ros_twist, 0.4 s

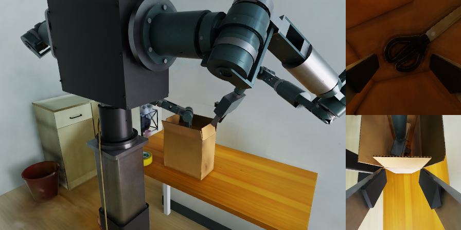R 508 -124 304, -1 49 -87, 100 2 0, 50. L 494 37 39, -1 4 -100, -25 -97 -3, 80. Base. Camera -369 -563 685, 74 58 -34, 62 -78 0

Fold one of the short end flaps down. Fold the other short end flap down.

right_twist: {linear: {x: 0.000, y: 0.000, z: 0.000}, angular: {x: 0.00, y: 0.00, z: 0.00}}
right_gripper: {position: 0.050}
left_twist: {linear: {x: -0.002, y: 0.016, z: 0.177}, angular: {x: 0.13, y: 0.00, z: -0.02}}
left_gripper: {position: 0.041}
cmd_vel: {linear: {x: 0.000, y: 0.000}, angular: {z: 0.000}}
